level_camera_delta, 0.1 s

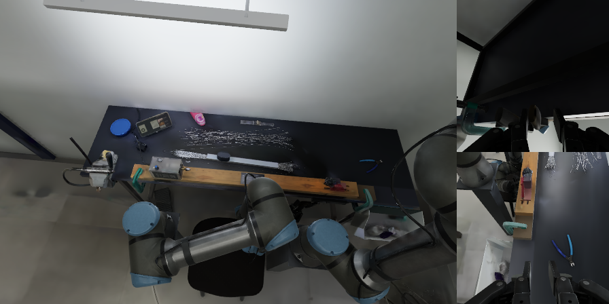R 756 787 408, -50 87 1, 1 0 100, 26. L 350 1105 341, 58 -58 57, -75 -65 11, 37. Camera 1028, 1 87 49, 100 -2 0

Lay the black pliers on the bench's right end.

R500500500500500500499 L503495503500500500499
